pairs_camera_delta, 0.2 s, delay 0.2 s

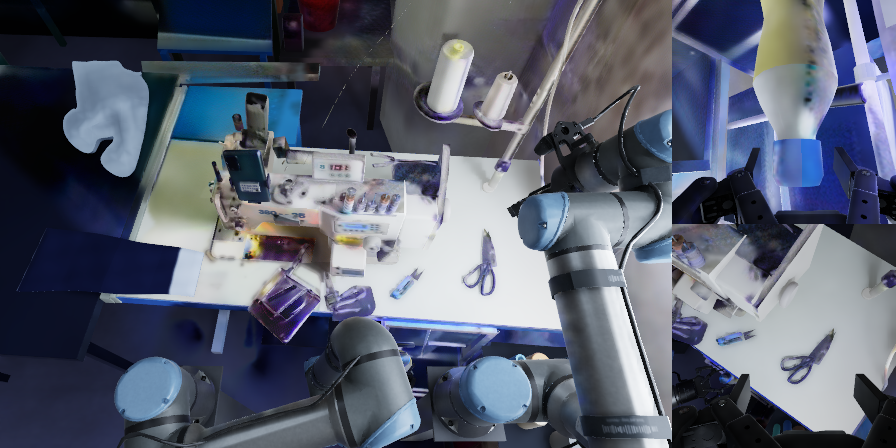R 385 -42 818, -18 23 96, 86 -43 26, 87. L 197 394 1192, 58 -32 75, -74 -60 31, 64. Camera 1065, 1 -51 -86

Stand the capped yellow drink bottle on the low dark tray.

R: position x=+0 y=+0 z=+0 rotation rx=-0.1 ry=+0.0 rz=+0.1 grip=+1 | L: position x=-4 y=+2 z=-1 rotation rx=+0.0 ry=+0.2 rz=-0.1 grip=+1
